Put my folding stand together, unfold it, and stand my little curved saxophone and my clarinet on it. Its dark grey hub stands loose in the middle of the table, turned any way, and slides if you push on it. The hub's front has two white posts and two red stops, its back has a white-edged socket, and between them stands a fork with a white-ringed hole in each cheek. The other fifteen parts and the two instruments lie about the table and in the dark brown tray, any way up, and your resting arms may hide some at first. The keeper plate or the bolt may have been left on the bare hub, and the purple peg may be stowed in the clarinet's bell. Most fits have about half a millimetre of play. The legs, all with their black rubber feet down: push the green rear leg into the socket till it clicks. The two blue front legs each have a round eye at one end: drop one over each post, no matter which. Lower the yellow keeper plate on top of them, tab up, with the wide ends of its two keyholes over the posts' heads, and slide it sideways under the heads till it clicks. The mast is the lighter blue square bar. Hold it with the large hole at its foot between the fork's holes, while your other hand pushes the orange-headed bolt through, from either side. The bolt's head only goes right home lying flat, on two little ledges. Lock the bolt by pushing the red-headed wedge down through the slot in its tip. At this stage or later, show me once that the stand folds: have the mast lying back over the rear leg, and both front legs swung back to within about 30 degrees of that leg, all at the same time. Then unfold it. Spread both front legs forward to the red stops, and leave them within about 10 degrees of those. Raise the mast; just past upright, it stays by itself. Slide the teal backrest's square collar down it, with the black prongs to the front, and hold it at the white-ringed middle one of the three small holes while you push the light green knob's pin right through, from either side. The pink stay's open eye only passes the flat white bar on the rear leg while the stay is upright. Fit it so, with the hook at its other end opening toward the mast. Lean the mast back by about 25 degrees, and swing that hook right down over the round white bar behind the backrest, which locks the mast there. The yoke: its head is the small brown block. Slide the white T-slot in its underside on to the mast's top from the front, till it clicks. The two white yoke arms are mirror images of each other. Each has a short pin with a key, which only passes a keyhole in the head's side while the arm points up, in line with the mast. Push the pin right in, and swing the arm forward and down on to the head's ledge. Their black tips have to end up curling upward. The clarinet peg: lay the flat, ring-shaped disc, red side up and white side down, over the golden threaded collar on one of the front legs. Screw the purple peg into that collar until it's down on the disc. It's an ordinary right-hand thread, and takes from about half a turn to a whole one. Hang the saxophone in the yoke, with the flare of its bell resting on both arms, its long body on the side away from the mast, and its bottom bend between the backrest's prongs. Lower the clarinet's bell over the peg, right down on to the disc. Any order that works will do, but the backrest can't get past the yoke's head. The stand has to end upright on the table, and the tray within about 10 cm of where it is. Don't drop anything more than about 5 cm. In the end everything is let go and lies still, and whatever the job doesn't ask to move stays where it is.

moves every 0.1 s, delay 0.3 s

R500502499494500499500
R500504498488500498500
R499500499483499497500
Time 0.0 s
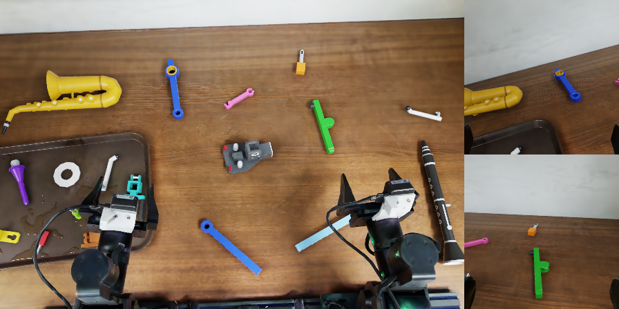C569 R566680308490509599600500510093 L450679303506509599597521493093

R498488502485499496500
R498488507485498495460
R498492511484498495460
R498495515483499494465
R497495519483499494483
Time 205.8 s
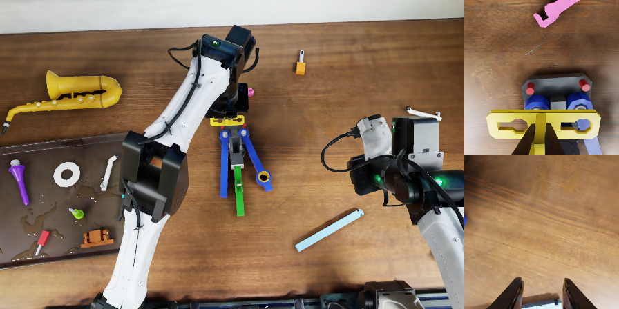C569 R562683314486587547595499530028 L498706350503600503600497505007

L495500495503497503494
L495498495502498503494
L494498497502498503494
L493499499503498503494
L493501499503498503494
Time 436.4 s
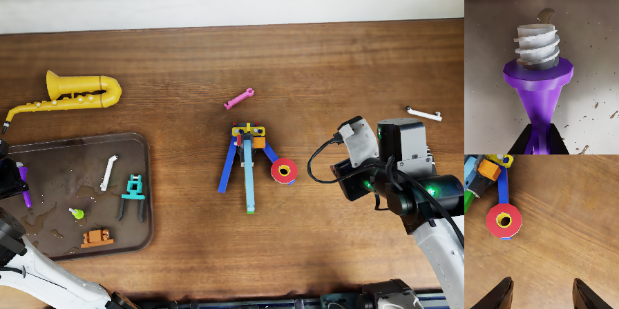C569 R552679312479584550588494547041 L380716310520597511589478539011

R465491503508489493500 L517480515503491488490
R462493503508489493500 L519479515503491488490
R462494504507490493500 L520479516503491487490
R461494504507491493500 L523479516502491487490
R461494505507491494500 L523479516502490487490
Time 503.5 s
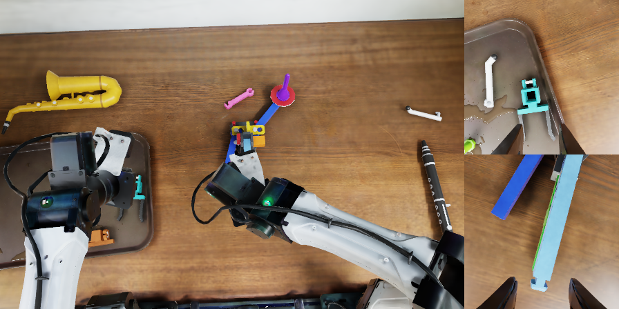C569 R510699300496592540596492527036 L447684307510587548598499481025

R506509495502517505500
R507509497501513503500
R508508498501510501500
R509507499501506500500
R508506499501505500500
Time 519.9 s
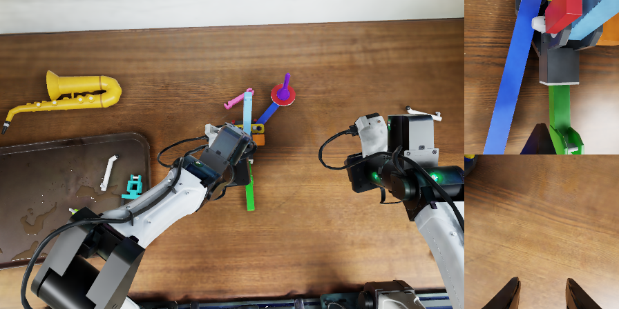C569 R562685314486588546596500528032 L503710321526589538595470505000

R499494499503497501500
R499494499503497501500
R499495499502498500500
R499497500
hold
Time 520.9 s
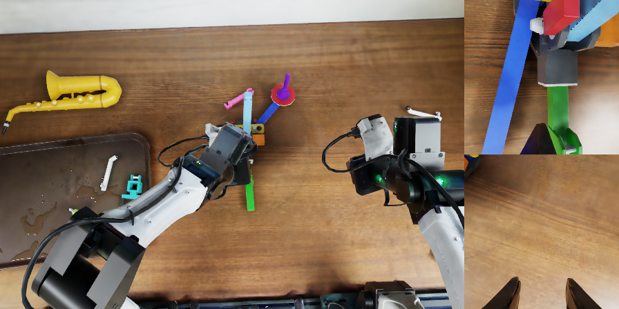C569 R562684314485587547595500531032 L503710321527588538595469505000

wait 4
L500506500500501500508
L501512500
L500520497
L497527494498501502500
L494532490497501503500
L491537487496501504500
L486529487496500504500
L481521488496498504500
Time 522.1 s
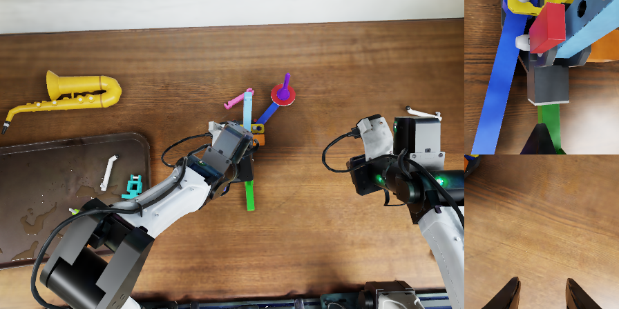C569 R562684314485587547595500531032 L506713324529586542594466504000

L480514490497498503500
L479511492497497503500
L472509495497495503500
L468507496498494502500
L463506498498492502500
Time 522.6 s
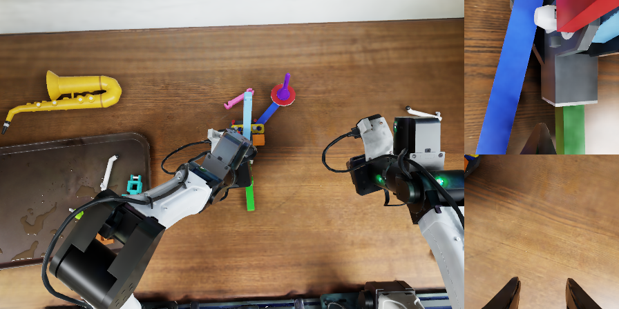C569 R562683314485587547595500531032 L504720323528587541594467505000

L463503500499492502500
L464501504499491501500
L465501506500491502500
L466502508499491502500
L467502509499492502500
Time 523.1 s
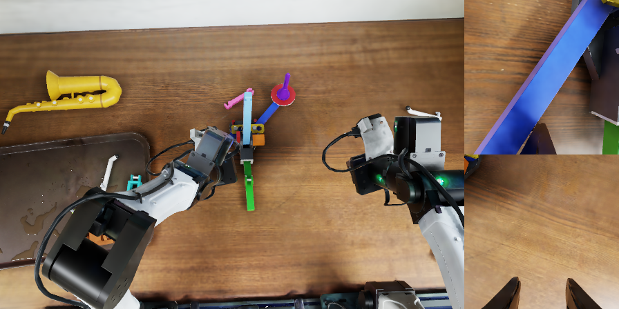C569 R562683314485587548595499531032 L494721325524588541594468515000

L469501513499492502500
L472501516499492502500
L476501520500493502500
L478502521499494502500
L479503522499494502500
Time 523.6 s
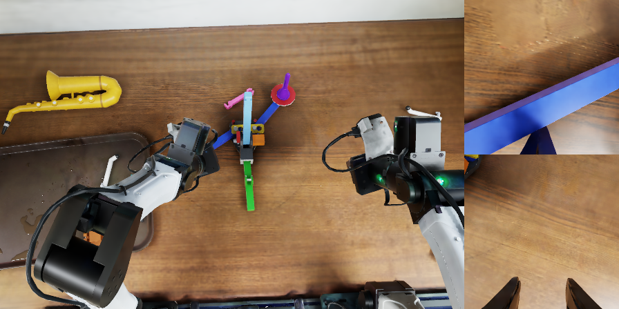C569 R562683314485587548595499531032 L483721331519588544591468526000

L481502523499495502500
L484502524499496502500
L486502525499496502500
L489502525499497502500
L490502525499497502500
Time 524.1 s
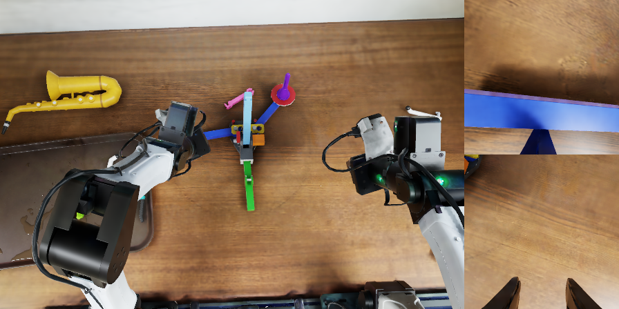C569 R562683314485587548595499531032 L477721341515588546588467534000

L492502525
L494502526
L498502525
L502502523
L500502514
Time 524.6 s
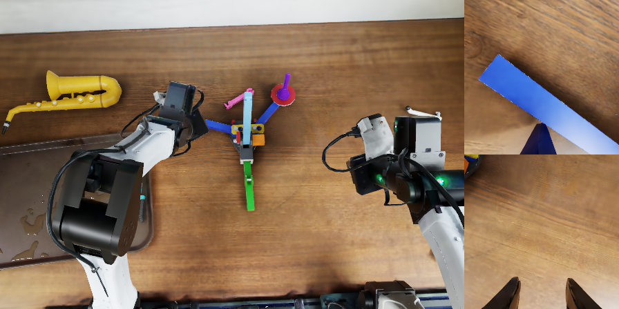C569 R562683314485587548595499531032 L476721353513588546587467537000

L500503511499500502500
L501503510
L501504507
L501504505498501502500
L501504505
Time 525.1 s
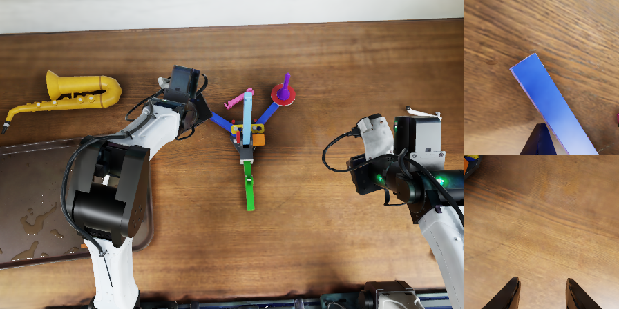C569 R562683314485587548595499531032 L478721362513588547587467537000

L501503503
L501503502
L501504502
L502504503
L503504502499501502500
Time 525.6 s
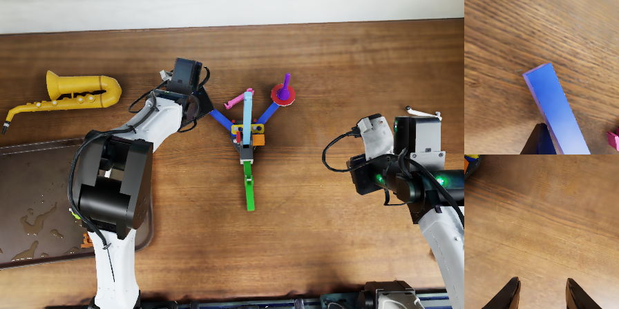C569 R562683314485587548595499531032 L479721366513588546587467537000

L504504502
L505504502
L503504500
L501505497
L500504497
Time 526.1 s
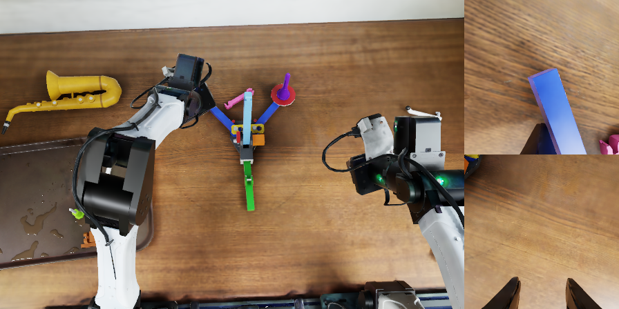C569 R562683314485587548595499531032 L480720369513587547587467536000

L500504497
L500504497
L500504497
L500503497
L499502498
hold
L498501500
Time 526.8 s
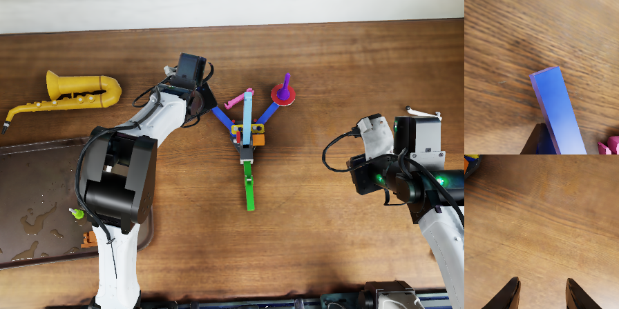C569 R562683314485587548595499531032 L481721369513588546588468536000

hold
hold
hold
hold
L497490499500500500490
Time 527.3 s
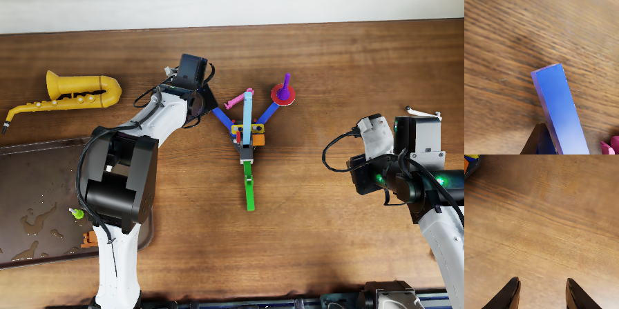C569 R562683314485587548595499531032 L481722368512588545588469537000

L494481497
L495468499502501500500
L499454503504503499500
L502448508508510500500
L505449511511517501500
L507459508510523502534
L508467504508525503534
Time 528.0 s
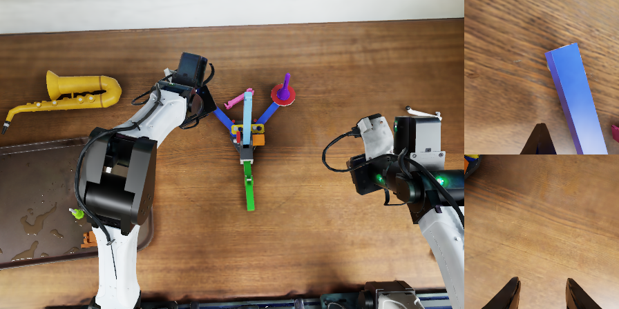C569 R562683314485587548595499531032 L480719365511591540589474537000

L510470503508527503520
L512469503509527502500
L514470503509528502500
L516470503509529502500
L518472504509529502500
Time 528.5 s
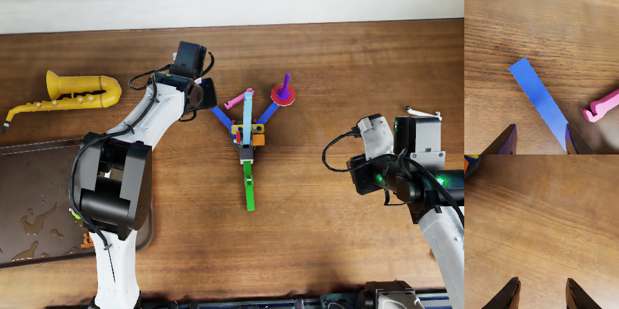C569 R562683314485587548595499531032 L483712367516589542597477511033

L519476503509529502500
L519482502508529502500
L519488501507529502500
L520494501506529502500
L522502500505529503500
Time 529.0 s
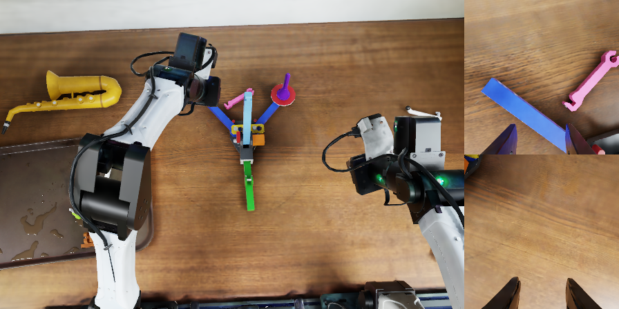C569 R562683314485587548595499531032 L487707368525587542596483478033

L523507499504529503500
L523507500505530503500
L522507501505528502500
L519506501505525502500
L517505500504522501500
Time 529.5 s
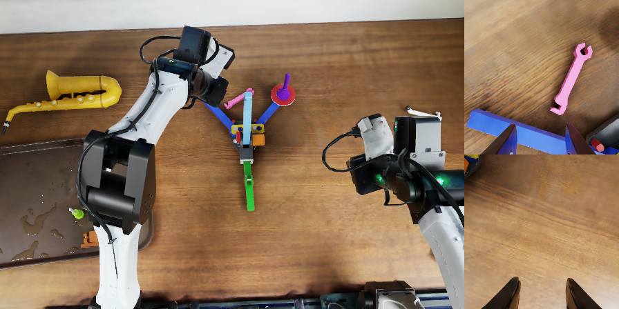C569 R562683314485587548595499531032 L492706370532587537585491447033

L514502499502516500500
L512501499502513499500
L512502499502512498500
L513504499502513498500
L513505499501513499500
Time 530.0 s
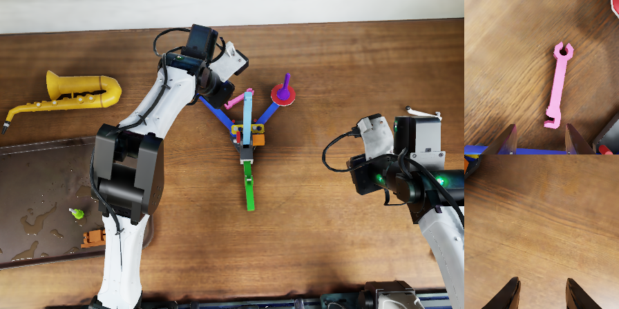C569 R562683314485587548595499531032 L497710371536588532569498428033

L512504499501512499500
L510501499501509498500
L508498498501506497500
L507497497500504496500
L507497497500503496500
